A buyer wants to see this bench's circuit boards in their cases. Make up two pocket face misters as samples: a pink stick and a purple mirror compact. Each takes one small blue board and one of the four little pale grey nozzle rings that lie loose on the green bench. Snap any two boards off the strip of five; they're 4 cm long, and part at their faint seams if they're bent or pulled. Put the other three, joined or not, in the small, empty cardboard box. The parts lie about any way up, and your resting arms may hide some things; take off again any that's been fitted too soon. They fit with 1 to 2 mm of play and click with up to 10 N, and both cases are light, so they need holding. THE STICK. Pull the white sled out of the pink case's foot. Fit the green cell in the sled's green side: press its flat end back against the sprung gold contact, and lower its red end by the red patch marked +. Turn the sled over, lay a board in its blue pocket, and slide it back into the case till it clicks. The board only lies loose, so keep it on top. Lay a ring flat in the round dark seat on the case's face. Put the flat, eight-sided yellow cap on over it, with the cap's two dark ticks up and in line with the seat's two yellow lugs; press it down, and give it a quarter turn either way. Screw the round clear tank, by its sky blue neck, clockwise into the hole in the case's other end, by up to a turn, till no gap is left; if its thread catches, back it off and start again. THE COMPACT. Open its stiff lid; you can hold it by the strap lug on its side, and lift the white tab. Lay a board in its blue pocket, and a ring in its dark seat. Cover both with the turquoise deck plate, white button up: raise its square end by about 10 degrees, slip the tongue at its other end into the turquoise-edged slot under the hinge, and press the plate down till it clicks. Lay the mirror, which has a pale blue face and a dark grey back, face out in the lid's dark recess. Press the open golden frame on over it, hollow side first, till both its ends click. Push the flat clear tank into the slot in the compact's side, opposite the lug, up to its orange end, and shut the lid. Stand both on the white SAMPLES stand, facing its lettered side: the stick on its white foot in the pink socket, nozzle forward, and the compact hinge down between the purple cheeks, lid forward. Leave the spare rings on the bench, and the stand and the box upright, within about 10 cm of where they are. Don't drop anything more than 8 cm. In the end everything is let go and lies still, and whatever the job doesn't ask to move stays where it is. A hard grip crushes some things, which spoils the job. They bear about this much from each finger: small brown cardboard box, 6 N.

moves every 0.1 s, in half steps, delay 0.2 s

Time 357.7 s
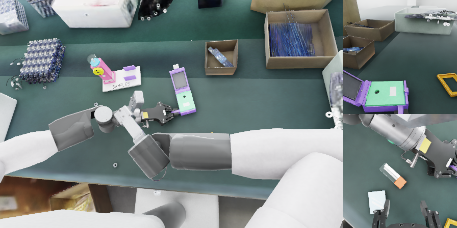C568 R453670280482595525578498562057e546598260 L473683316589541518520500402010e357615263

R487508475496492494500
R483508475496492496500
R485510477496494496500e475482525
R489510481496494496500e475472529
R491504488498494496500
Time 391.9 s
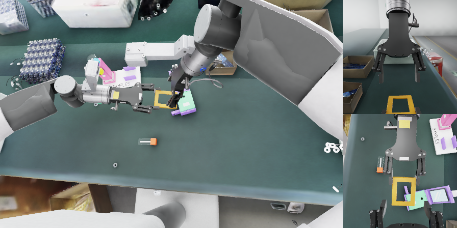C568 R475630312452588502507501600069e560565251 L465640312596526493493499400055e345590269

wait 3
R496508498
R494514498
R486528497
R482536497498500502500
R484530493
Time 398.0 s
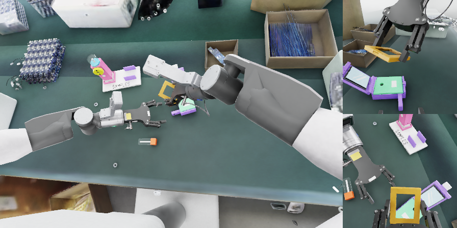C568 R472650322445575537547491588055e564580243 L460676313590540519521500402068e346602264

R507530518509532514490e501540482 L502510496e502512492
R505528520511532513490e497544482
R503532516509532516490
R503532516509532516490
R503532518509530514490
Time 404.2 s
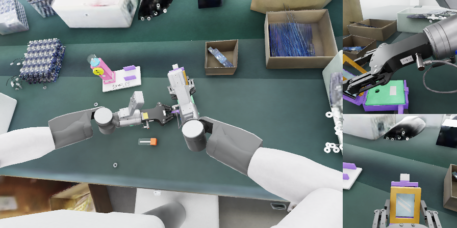C568 R477667341480541589598500522055e553609242 L473683316589541520522499403010e358610267

R498512508 L500506496
R498510506 L500504496
R498510502 L500504496
R498510496 L500504496
R498510496 L500504496
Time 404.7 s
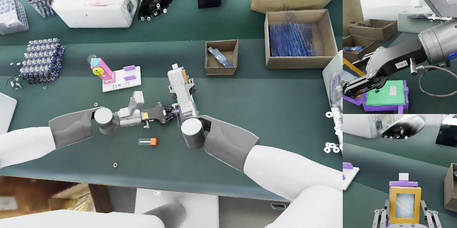C568 R477669343481541589598500521055e551611243 L473684316589541521523500403010e358610267

R498510498496500498490 L500504498
R498512502492500498490 L500504498
R500512502490498498490 L500504498
R500512502488498497490 L500504498
R502512502486500495490 L500504498
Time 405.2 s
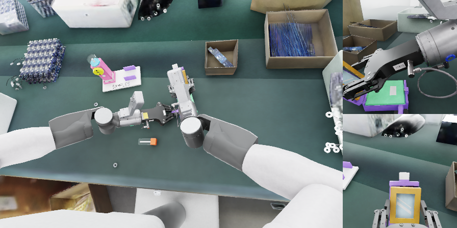C568 R477670344481543588598500521055e551611244 L473684316589541520523500403010e358610267

R500510502486500495490
R500510502486500495490
R502510502488500497490
R502510502490500496490 L498504498
R504510500494500498490 L498506498
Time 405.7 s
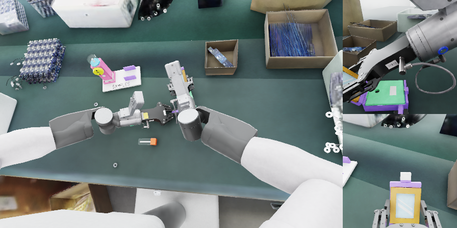C568 R476672345482554582598500521055e550609246 L473683316589540520523500403010e358611267

R504508498 L498506496
R504508498 L498506496
R504508498 L498506496
R504508498 L498506496
R504508498 L498506496
R504508498 L498506496
R504508498 L498506496
R504506498498500498514 L498504496
R502504498498500498514 L498504496
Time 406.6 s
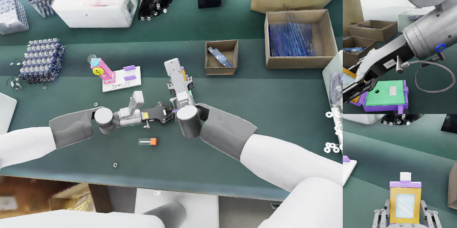C568 R476672346482555581598500521055e550609247 L473683316589540521523500403010e358611267

R500500498500500500510 L498500496
R496492498 L498498496
R496492498
R498496498
hold
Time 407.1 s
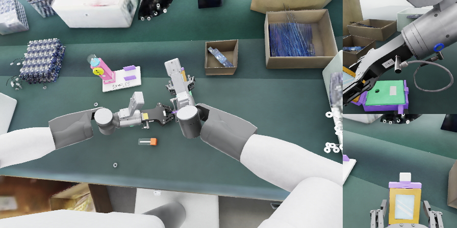C568 R477672345483556581598500521067e550609247 L473684315589541520522499403010e358610267

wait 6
R502494496
R502492490
R503486474500498500500
R500482462498494498500
R493484448494486494500
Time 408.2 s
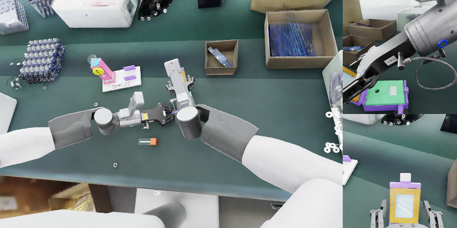C568 R477670344482555581598500521067e551608246 L473684315589541520522499403010e358610267

R487486441490480492500
R479486439488472491500
R473488439486468491500
R473488439485468489500e517480487
R473488441485468489500e513484489
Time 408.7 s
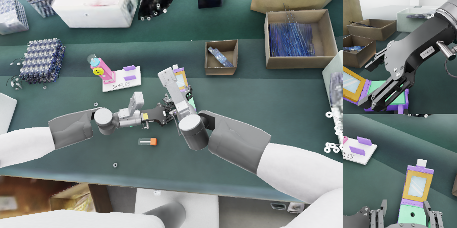C568 R473668329472563572592497538067e558602242 L473684315589541520522499403010e358610267

R471490441488468491500
R473492443487468489500
R475498449489466489500
R476500455492464490500
R482508459491464488500
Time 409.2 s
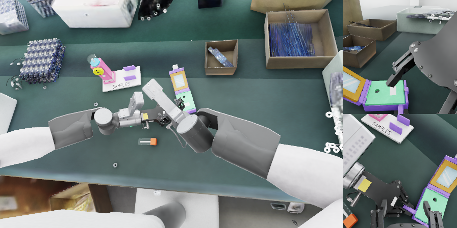C568 R465666312459576551574495567067e561597241 L473684315589541520522499403010e358610267

R482510463491466488500
R482512465493466488500
R482512467493464488500
R482514465493464488500
R484514469493466488500e483496527
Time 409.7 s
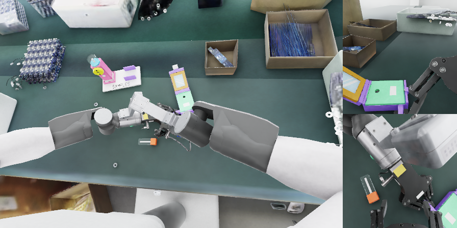C568 R459669300453583529547496588067e560593246 L473684315589541520522499403010e358610267

R484514469493468488500e483498527
R485510475494474492500
R489508479496478494500
R496504492500488496500
hold
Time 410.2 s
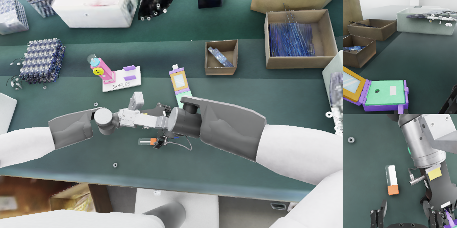C568 R456672292454588513523498597067e556592251 L473684315589541520522499403010e358610267

hold
hold
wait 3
R498500496498494498470
R496498490496490496470
R498496490498488496480
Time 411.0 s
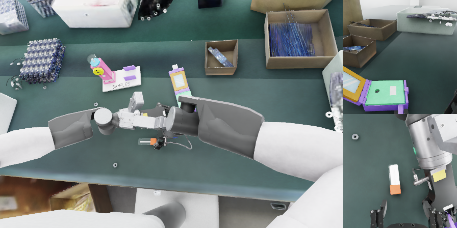C568 R455673291455589511519498598062e556591253 L472684316589541520522499403010e357610267

R500496494500488496495
R500498498500492496500
R498498498498494496500
R498498494498492496500
R500498496500492498500
